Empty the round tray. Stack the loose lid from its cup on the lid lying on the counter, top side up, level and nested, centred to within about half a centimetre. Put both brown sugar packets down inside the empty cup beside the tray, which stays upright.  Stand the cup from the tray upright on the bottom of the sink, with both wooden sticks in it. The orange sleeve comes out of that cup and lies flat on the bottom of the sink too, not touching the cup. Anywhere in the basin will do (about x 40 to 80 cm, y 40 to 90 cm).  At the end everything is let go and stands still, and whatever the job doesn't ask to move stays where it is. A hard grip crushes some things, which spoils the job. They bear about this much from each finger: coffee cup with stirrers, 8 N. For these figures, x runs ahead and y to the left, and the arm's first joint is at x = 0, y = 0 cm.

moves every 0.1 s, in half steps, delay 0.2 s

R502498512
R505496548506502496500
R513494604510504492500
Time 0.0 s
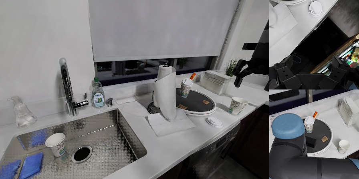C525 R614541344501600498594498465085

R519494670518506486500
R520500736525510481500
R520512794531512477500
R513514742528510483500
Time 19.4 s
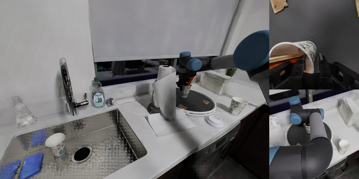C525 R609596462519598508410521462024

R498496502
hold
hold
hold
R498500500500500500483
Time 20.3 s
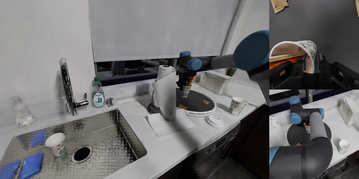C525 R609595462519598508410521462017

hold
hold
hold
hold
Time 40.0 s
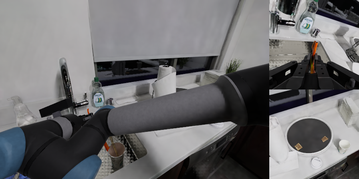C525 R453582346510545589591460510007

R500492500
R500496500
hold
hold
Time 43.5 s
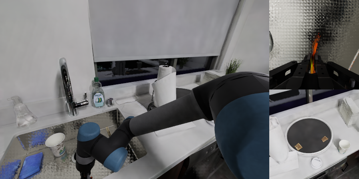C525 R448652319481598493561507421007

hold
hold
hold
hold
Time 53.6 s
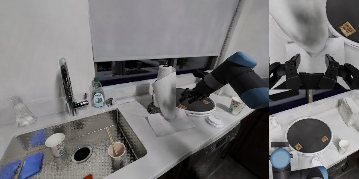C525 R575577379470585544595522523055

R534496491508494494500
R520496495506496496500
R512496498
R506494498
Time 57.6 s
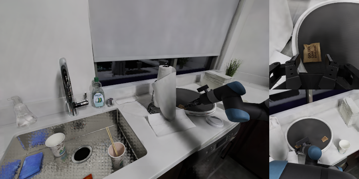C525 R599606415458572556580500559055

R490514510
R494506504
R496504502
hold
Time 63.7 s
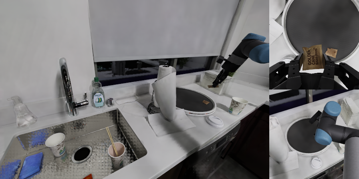C525 R637565416482595525559490580042

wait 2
R510506502500496496500
R544518503498488484500
R592532503491478466500
R646546502485464446500
R694554499474452431500
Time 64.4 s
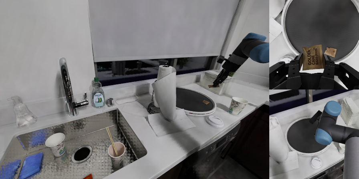C525 R638565416484595525557488581042

R728554494464442421500
R742548485454436419500
R736536480448438423500
R707524478448444435500
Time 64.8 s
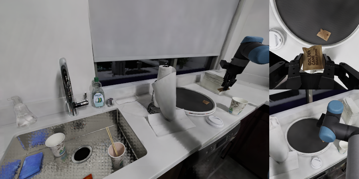C525 R659570417506598516538483591042

R660516480457456451500
R606510485469472469500
R562508490482484482500
R532508495490492490500
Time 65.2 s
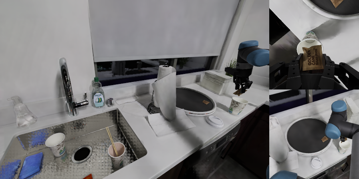C525 R684573414532595502512494599042

R514508498494496496500
R506508500
R504508500
R502508502
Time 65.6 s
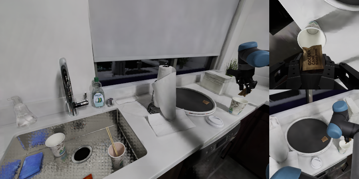C525 R690573413537593498507499600042

R502506500
hold
hold
hold
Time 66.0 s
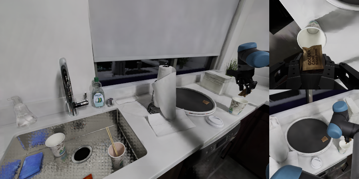C525 R690574413537593498506500600042

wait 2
R496534500
R492598496
R490632492
R490618492
R490586492
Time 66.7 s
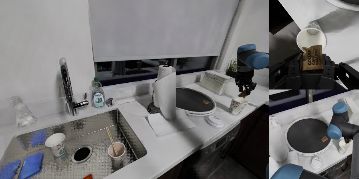C525 R690578413537593497506500600042

R492550494
R492528498
R494512500
R496502500
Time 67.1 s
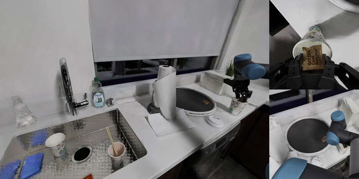C525 R690590412537593497507500600042

R498494502
R500492502
R500490502
R502490502
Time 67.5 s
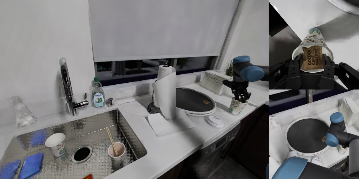C525 R689592412537593497506500600042

R502492502
R502492502
R502494500
R502494500
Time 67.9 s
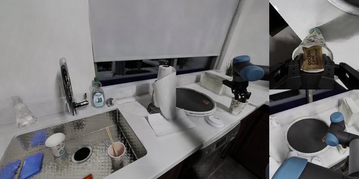C525 R689591412537593497506501600042

hold
hold
hold
hold
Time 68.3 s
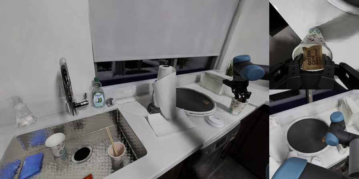C525 R689591412537593497506500600042

hold
R500502500500500500505
R500502500500500500505
R500502500500500500505
R500502500500500500505
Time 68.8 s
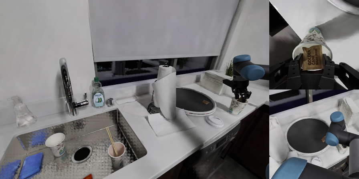C525 R689590412537593498506500600042

hold
hold
hold
hold
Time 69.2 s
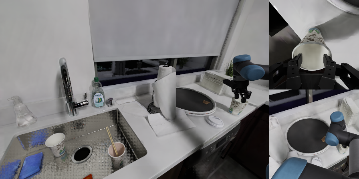C525 R689590413537593498506500600047

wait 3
R500478500
R500456500
R488432514498496506508
R479412531496494510508
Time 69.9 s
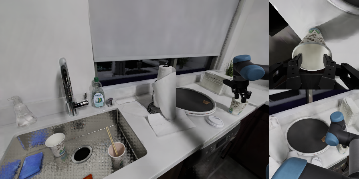C525 R689590412537593498506500600047

R465408549496490516508
R456408561494488518508
R461430551496490516500
R471452537496492510500
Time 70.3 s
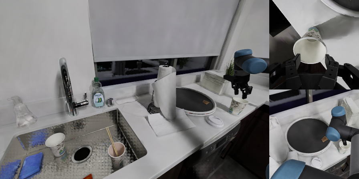C525 R687582415534594497504502600055

R481472523498494506500
R488486512
R492494506
R494496504
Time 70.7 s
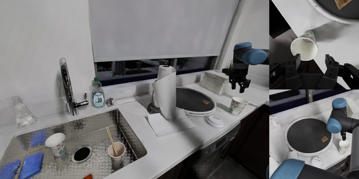C525 R684575420529596497501503600055

R496498504
hold
hold
hold
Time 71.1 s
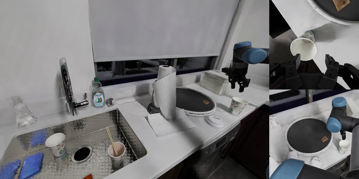C525 R683574420529596497500503600055

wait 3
R500504502498500502500
R498510512494494506500
R493520528486488514500
R487532546481478525500
R480544565473470537500
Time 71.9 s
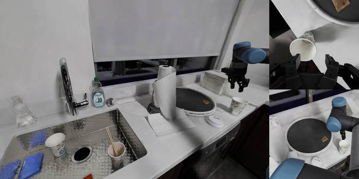C525 R683575421528596496499504600055

R474554577467462547500
R468564585464458557500
R460570587462454565500
R454574585464452573500
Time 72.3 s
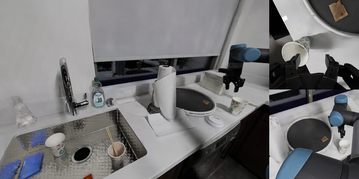C525 R680580428516598489486514598055

R448576579466454579500
R444574570470456581500
R442572560474460583500
R441566550478466581500
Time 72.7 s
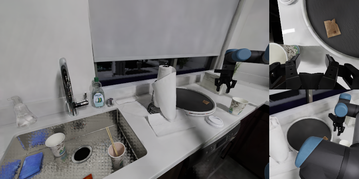C525 R674588439491596474462521590055

R443560542482472577500
R447552531486478570500
R453544523490484562500
R462534517493488552500
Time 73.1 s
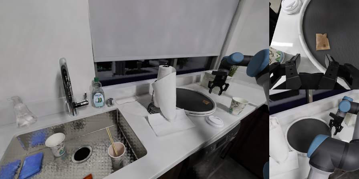C525 R667597446466586461443514581055

R472524511495492538500
R484516506497496524500
R494508504498498514500
R500504502500500508500
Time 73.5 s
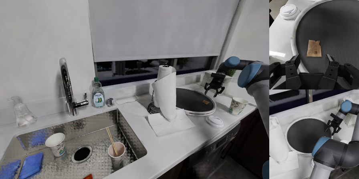C525 R661601448450574456436503577055

hold
R504502500
R504502500
R504502500
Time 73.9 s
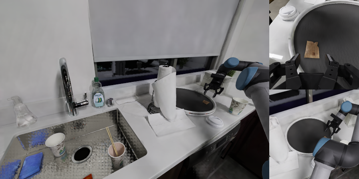C525 R660602448447572455435500576055

hold
hold
hold
hold
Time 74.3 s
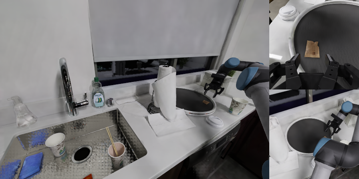C525 R661602449446572456436499576055

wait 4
R496504496
R486516490
R473532479
R461542467500502498500
R453546459
R457538459
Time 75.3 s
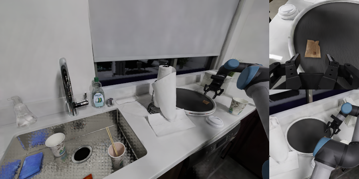C525 R660605447446571455436500577055

R465524469
R477510481
R486500490
R490496496
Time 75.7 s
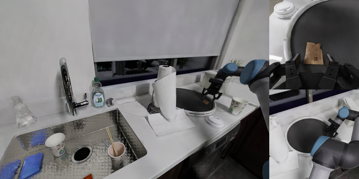C525 R656611443447572455436501577055

R492494500
R492494502
R494494502
R494496502
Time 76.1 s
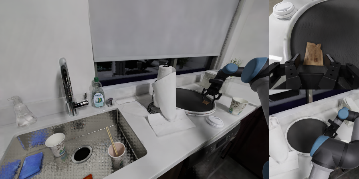C525 R655611441447572455437501577055

R494496502
R490492502502500502483
R486490504502498502483
R488460502502498502483
R492432500
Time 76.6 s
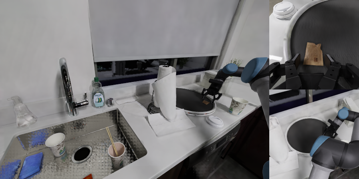C525 R655611441447572455437501577055

R506402488506506490500
R521374479509512478500
R537350467513520468500
R551334457515524460500
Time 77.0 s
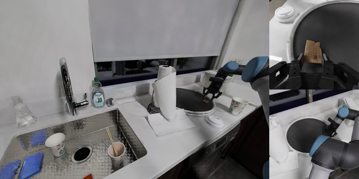C525 R655606441447572456437501577039

R545366463513520466500
R549360459513522464500
R553354455515524462500
R557348452515524460500
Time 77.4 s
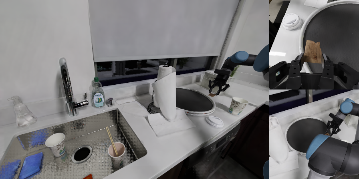C525 R659589437454581463444505582039

R559344450515526460500
R545378461511520468500
R531414473509514478500
R518446484506508488500
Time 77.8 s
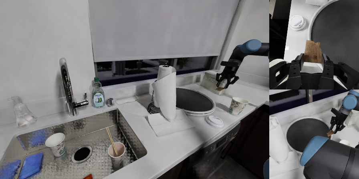C525 R666573432465589472453509588039

R510468492504504494500
R504480496
R502486498
R502490498
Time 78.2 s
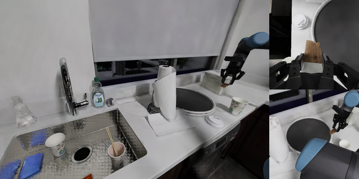C525 R668566429470592475458510590039

R502494498
R500496500
hold
hold
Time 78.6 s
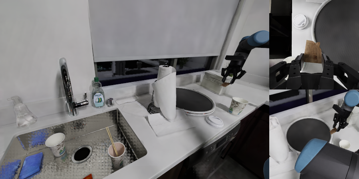C525 R669564429470592476458510590039

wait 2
R502506500500500496500
R512514496500504488500
R524526489501508476500
R539538481505516462500
R553546473509524446500
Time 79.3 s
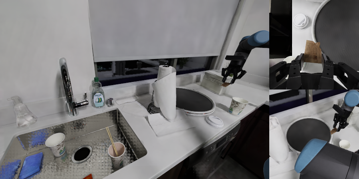C525 R669564429472593476459510590039

R563550464512532436500
R571550454518538425500
R573544446522544421500
R570534440528546421500
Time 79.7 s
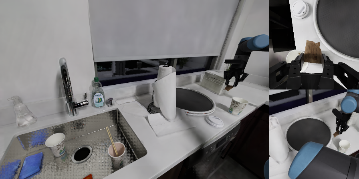C525 R676570426489597481469515594039

R564524436530548427500
R556514436530544433500
R544506441529538445500
R531502453523530459500
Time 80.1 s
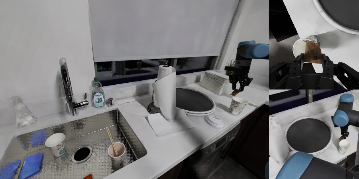C525 R685574419518598490492512599039

R517500468515520474500
R507500480510512484500
R502500490506506492500
R498500494
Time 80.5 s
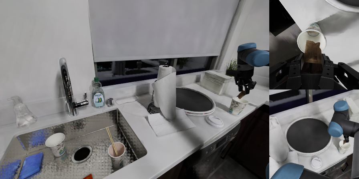C525 R689575413535594496507502600039

hold
hold
hold
hold
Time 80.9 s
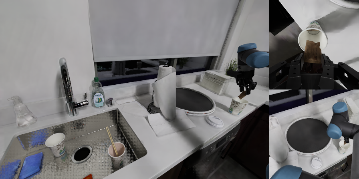C525 R690575412537593497509500600039

hold
hold
hold
hold
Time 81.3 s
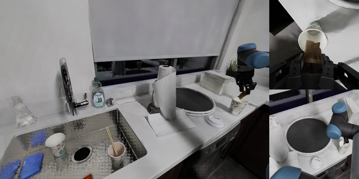C525 R689575412538593497509500600039

R502536502
R502598502
R500632500
R500620498
R500590496
R500554496
R500532498
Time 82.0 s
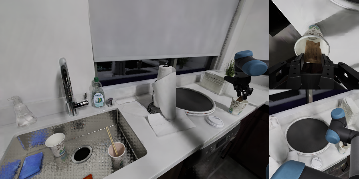C525 R689586413538593497509499600039

R500518498
R500512500
R500506500
hold
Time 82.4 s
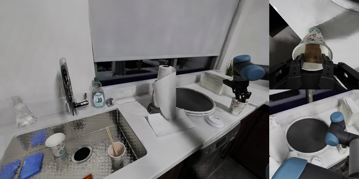C525 R689591412538593497509499600039

hold
R500496500
R500496500
R502496500
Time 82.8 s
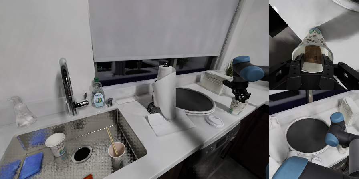C525 R689592412537593497509500600039

R502494500
R502494502
R502494502
R502496502
R502496500
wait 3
R500500500500500500506
R500500500500500500506
R498502500500500500506
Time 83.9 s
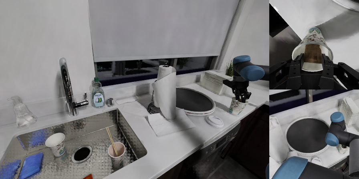C525 R689591412537593497509500600039

R498502500500500500506
hold
hold
hold
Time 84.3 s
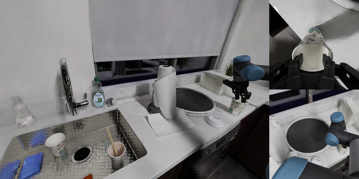C525 R689591412537593497509500600044

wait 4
R500478500
R500454500
R496430490500500506540
R493412480500500514540
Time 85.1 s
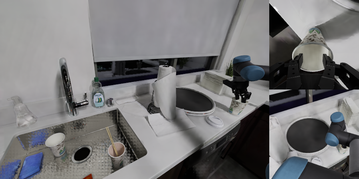C525 R689591412537593497509500600044

R485398462503500526540
R482386444503500538540
R478378431505500546526
R476374423505500550510
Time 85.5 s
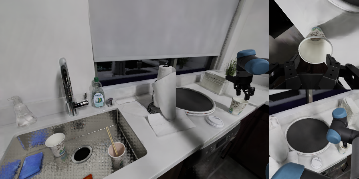C525 R688582410532595497509500600067

R476378423505500550500
R476382427505500548500
R482412444505500536500
R489438464503500524500
